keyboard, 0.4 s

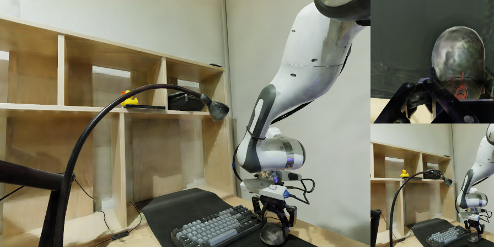R 289 338 581, 0 100 0, -61 0 79, 61. Camera 370, 0 -7 100, 100 5 0

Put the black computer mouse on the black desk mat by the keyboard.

> x40
